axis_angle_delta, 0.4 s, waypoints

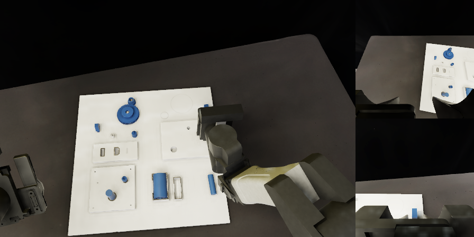R 492 -173 33, 97 -14 -21, -15 -99 -1, 33. L 336 251 210, 71 0 -70, -1 -100 -1, 74. Camera 146 -1 754, 44 -11 -89, -25 -97 -1

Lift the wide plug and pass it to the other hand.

right position: 0.3 0.1 -0.3; rotation: -0.39 0.07 0.92 1.3; gripper: 3.3
left gripper: 7.4
